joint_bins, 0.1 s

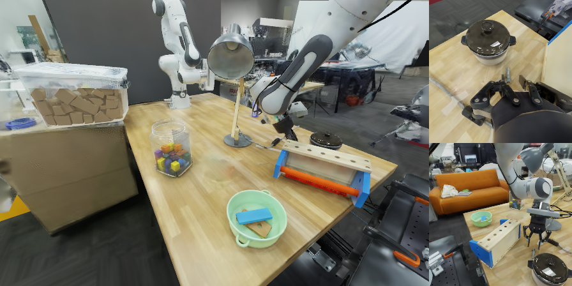R joints 10 46 -11 -100 -13 113 -31, 504 -88 38, -51 -35 -78, -60 80 4, 46. Camera 226 590 437, 69 -53 -49, -61 -79 -2

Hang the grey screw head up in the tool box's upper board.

128 128 128 128 128 128 128 133
